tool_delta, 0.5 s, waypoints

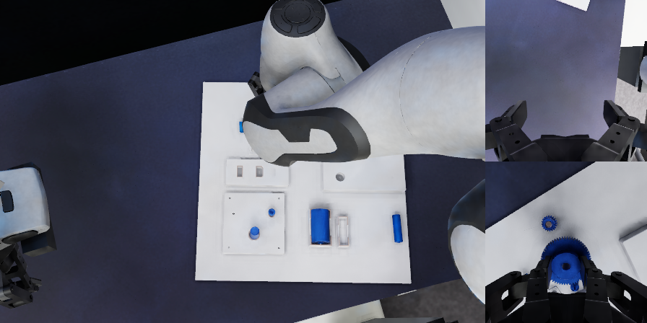R 72 921 361, 1 100 -1, 86 -1 -52, 32. L -273 686 85, 2 100 -2, 30 -3 -95, 85. Camera 990, 0 96 28, 100 0 0

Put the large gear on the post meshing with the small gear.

R506489510502500500469
